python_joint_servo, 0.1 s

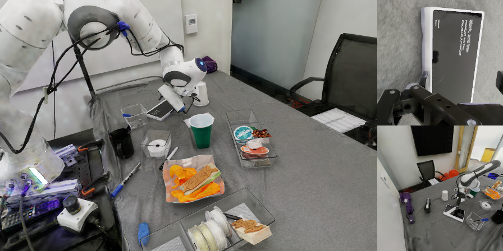R joints -17 52 30 -99 20 127 -40, 554 238 42, -34 58 -74, -38 63 68, 84. Camera 264 -728 588, 32 76 -56, 90 -44 -8
arm.servo_j([-0.292, 0.908, 0.525, -1.731, 0.341, 2.219, -0.694])
arm.gripper.move(0.084)

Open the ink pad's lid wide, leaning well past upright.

arm.servo_j([-0.284, 0.893, 0.529, -1.753, 0.352, 2.248, -0.669])
